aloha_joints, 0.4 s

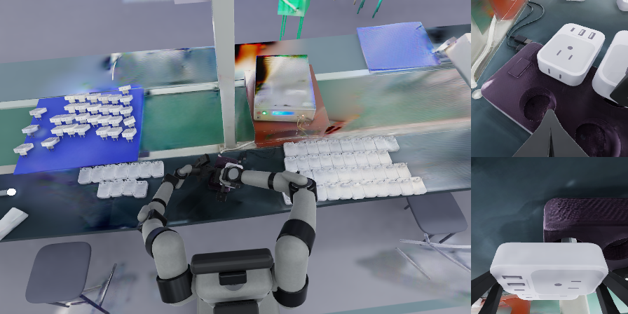R joints -63 19 -83 -83 -47 1 -64, 490 -3 72, 33 -12 -94, 34 94 0, 82. L joints -35 22 -39 -51 19 -14 -56, 560 66 53, 21 -85 -48, -97 -22 -3, 0. Camera -138 -11 1255, 54 -2 -84, -7 -100 -2
[-0.605, 0.380, -0.685, -0.883, 0.331, -0.250, -0.985, 0.00, -1.091, 0.328, -1.445, -1.445, -0.814, 0.018, -1.113, 0.91]

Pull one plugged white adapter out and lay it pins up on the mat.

[-0.617, 0.422, -0.702, -0.927, 0.388, -0.200, -1.013, 0.00, -1.141, 0.390, -1.437, -1.538, -0.786, 0.039, -1.124, 0.45]
